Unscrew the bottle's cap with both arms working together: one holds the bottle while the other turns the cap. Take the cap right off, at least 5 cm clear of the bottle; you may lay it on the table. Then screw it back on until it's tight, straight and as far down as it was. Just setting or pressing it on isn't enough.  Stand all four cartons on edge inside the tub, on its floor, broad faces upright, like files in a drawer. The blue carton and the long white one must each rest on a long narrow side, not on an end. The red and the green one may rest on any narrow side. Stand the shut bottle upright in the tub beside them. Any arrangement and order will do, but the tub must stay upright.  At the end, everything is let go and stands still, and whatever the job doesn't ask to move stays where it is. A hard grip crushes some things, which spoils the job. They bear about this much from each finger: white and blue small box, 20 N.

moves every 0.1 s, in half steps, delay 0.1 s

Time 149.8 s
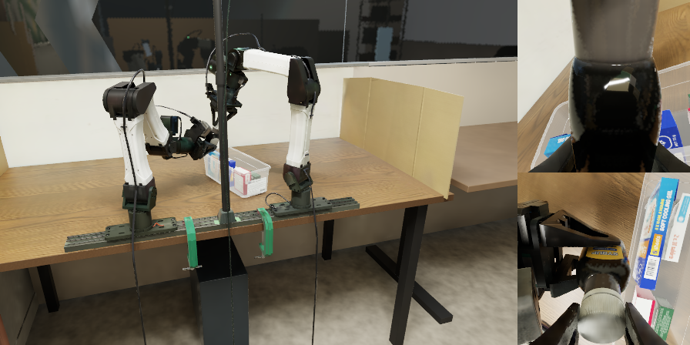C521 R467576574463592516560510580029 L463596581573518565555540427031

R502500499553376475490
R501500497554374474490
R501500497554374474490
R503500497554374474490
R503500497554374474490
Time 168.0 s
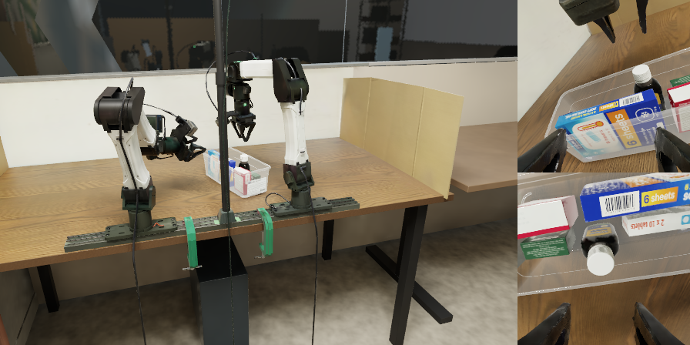C521 R489589588499599511456490589041 L453593571574518564555539426056

R494428500520500514500
R496452499512500509500
R496466499509500507500
R496476499506498506500
R497476497506498504500
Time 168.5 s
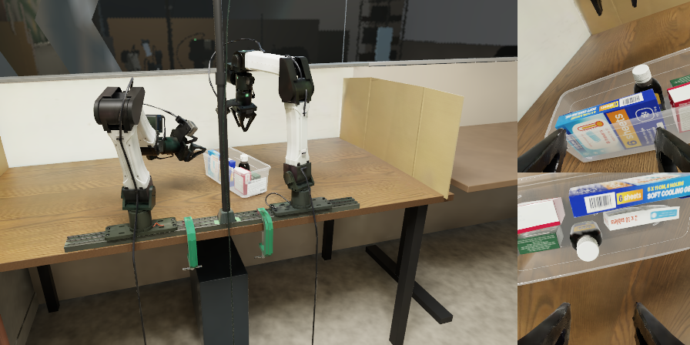C521 R489583588494598517456483588041 L453593571574518564555539426056

R497478497506498504500
R497476499506498504500
R496478499506498504500
R497486499
R497494499
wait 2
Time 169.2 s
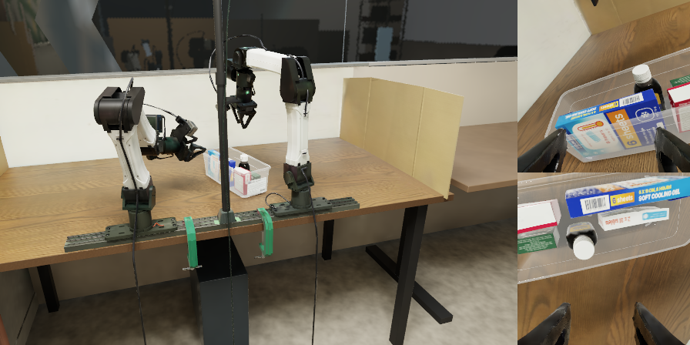C521 R488580588492598519456479587041 L453593571574518564555539426056

hold
hold
hold
hold
hold
